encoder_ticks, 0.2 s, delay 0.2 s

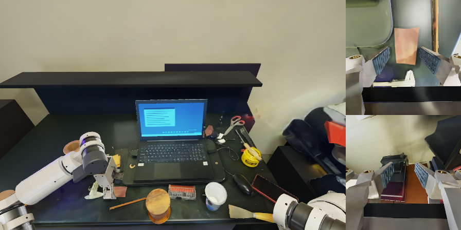R joints 162 -88 17 121 100 -136 -130, 213 -357 90, -20 -45 -87, 97 -24 -9, 44. L joints -136 -94 145 -86 -28 108 31, 489 240 18, 0 -2 -100, -100 2 0, 59. Base. Camera 168 -1 676, 79 -2 -61, -2 -100 0
3891,1049,2243,3429,3183,501,573,44,495,977,3697,1065,1728,3276,2396,59,0,0,2048

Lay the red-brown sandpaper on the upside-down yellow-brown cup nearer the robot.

3891,1049,2243,3429,3183,501,573,44,498,977,3699,1071,1731,3269,2398,58,0,0,2048
